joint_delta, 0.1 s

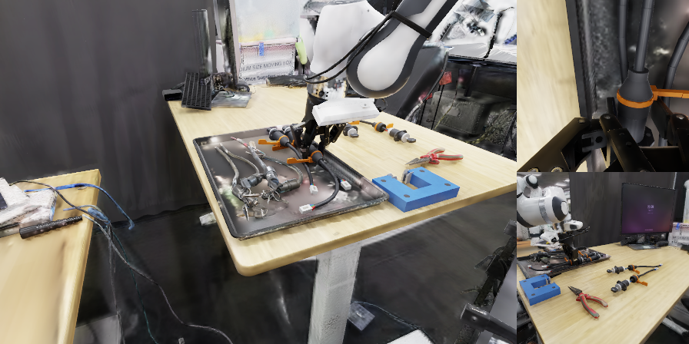R joints -19 30 17 -121 -34 159 48, 617 -12 28, 19 -9 -98, 42 91 0, 40. Camera 206 534 346, 66 -58 -48, -67 -74 -3

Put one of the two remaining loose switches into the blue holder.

R499494501498500497500499
